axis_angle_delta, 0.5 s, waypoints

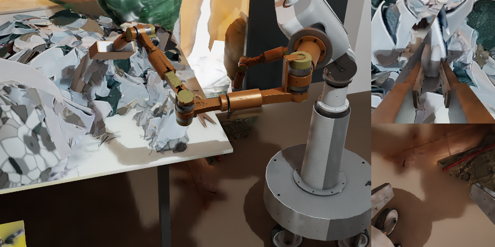R 450 -435 -444, 22 1 -98, 2 -100 0, 84. L 983 151 230, 51 -49 -71, -84 -48 -27, 15. Base. Camera 560 2224 1528, 3 -79 -61, -100 -4 0

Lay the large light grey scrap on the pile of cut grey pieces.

right position: 0.1 0.0 0.0; rotation: 0.09 -0.98 -0.19 0.2
left position: 0.0 0.1 0.7; rotation: -0.82 -0.11 -0.56 0.4; gripper: 0.0
base: 0.0 0.0 0.0
